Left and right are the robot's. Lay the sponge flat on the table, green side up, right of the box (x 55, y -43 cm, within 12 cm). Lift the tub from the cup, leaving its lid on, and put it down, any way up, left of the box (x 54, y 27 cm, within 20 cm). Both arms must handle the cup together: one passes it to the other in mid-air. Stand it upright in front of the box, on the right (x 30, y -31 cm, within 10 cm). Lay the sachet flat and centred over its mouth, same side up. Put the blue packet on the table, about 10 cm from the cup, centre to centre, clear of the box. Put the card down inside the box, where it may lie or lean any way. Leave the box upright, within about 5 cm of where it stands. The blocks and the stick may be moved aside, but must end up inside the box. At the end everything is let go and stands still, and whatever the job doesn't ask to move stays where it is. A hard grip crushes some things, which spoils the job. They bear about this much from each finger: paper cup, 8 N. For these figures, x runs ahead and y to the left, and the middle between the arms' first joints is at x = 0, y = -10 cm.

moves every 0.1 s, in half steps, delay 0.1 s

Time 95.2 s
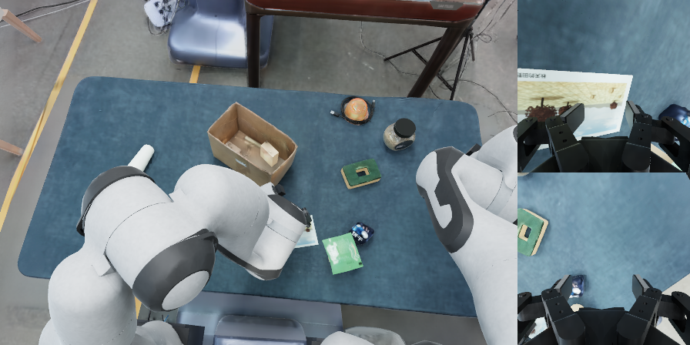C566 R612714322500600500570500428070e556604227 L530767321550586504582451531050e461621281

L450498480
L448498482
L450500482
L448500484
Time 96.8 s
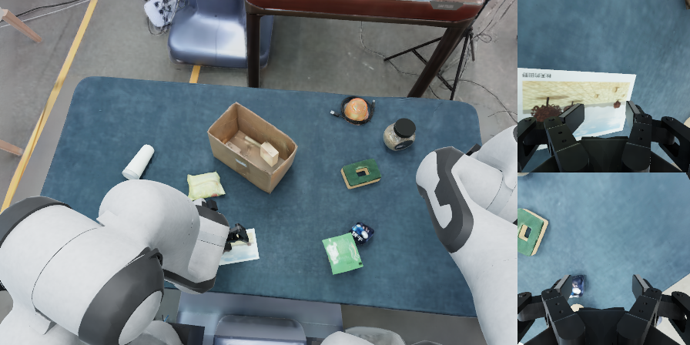C566 R612714322500600500570500428070e556604227 L485767310550587503582451531050e445610268

L437498491
L439498489
L439498487
L439500487
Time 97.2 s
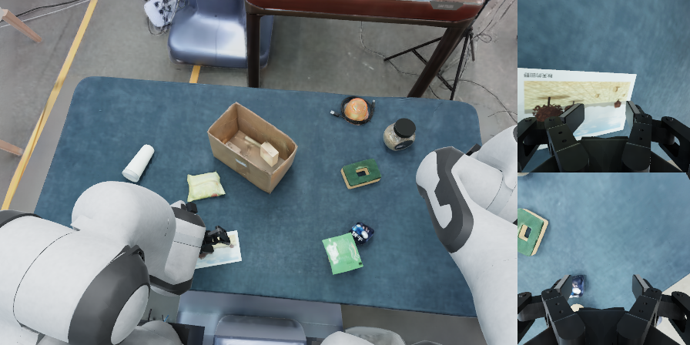C566 R612714322500600500570500428070e556604227 L472767309550586503582451531050e441608265

L443500487
L441498487
L439498485
L442498485
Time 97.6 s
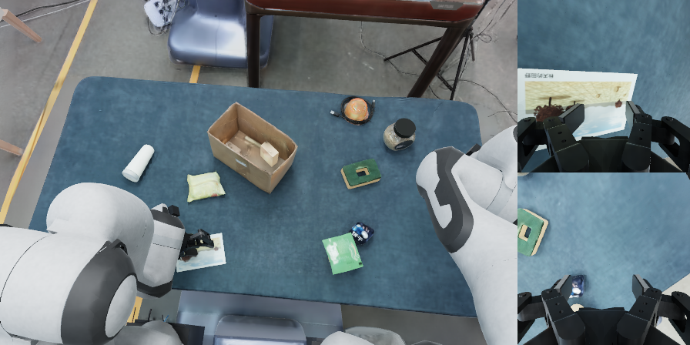C566 R612714322500600500570500428070e556604227 L460767306550587503582451531050e437607263

L442498483
L440498481
L446498483
L448498480
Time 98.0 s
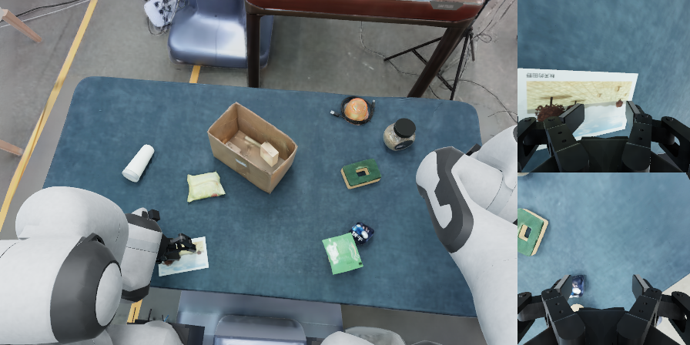C566 R612714322500600500570500428070e556604227 L447767303550586503582451531050e432607261

L446500477
L452500480
L452498474
L449498472
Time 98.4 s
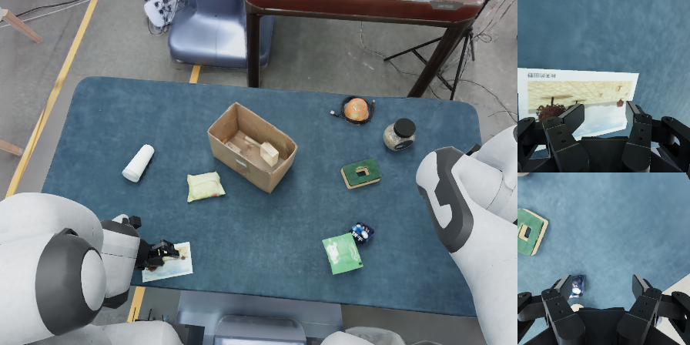C566 R612714322500600500570500428070e556604227 L437767299550586503582451531050e428606260

L454498474
L453498472
L453498470
L455498472
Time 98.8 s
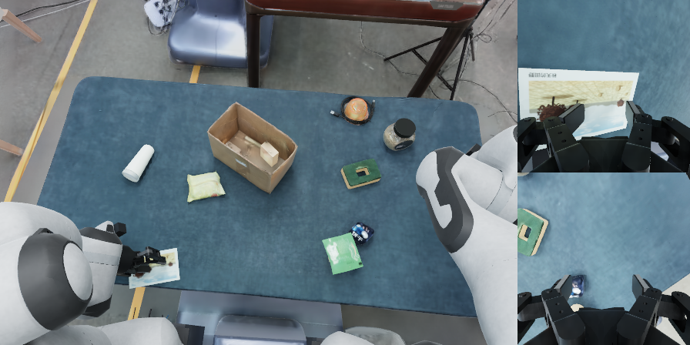C566 R612714322500600500570500428070e556604227 L427767294550586503582451531050e424606257

L458496474
L460498475
L470500480
L491500491
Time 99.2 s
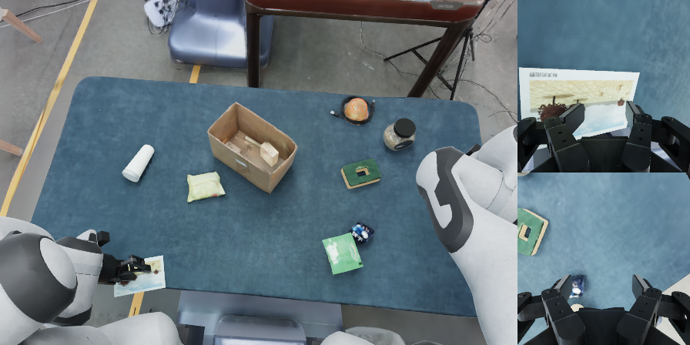C566 R612714322500600500570500428070e556604227 L417766289550586503582451531050e421606254

L500482500
L492462499
L475464488509496487480
L466484477514494475480
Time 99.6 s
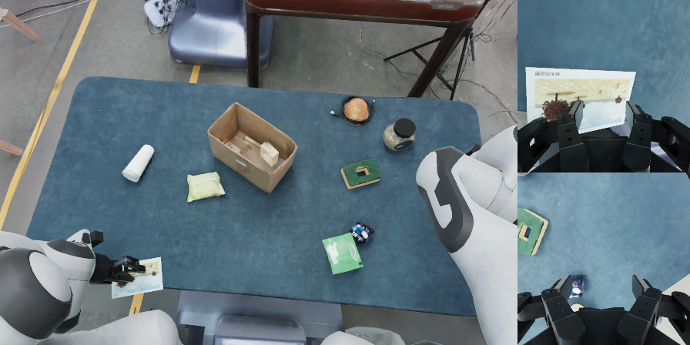C566 R612714322500600500570500428070e556604227 L415762289551586504581450530048e421605250

L451508466515494467483
L443508473515496467492
L442502477519494464500
L443504471519492466500
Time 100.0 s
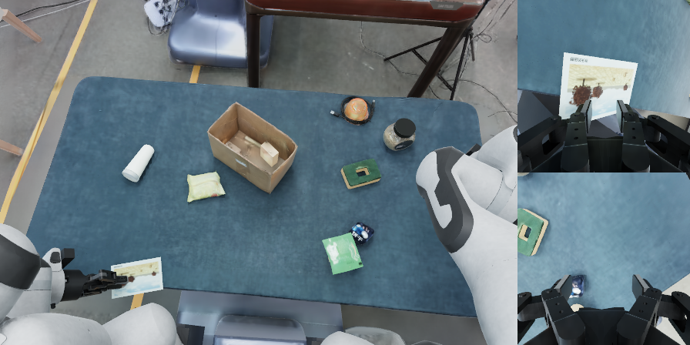C566 R612714322500600500570500428070e556604227 L405762282568571515566430528029e410609257

L441506471519492466500
L442504475519494466500
L442502477519494466500
L448504476517494468500
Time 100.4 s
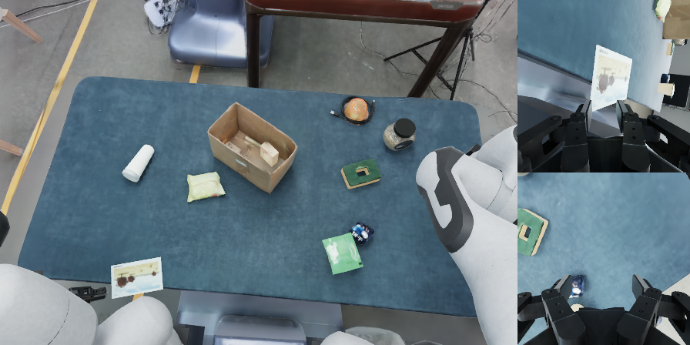C566 R612714322500600500570500428070e556604227 L393763275582550527546414521029e391622269

L467502485512496479500
L475504490512496481500
L480504496512496479500
L477510492512496477500
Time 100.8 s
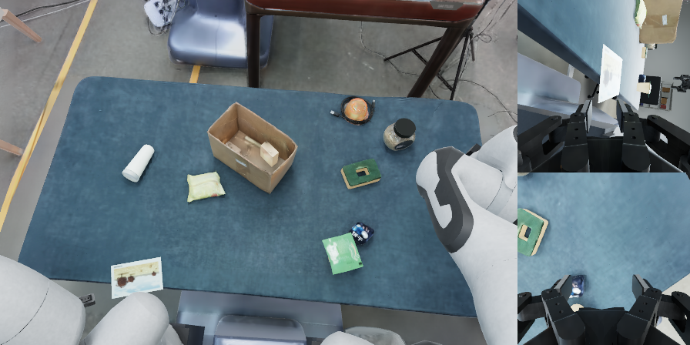C566 R612714322500600500570500428070e556604227 L387764271588533534530406514029e377635272

L481516492512496479500
L490508499511496483500
L492508501511496483500
L492510499509496485500
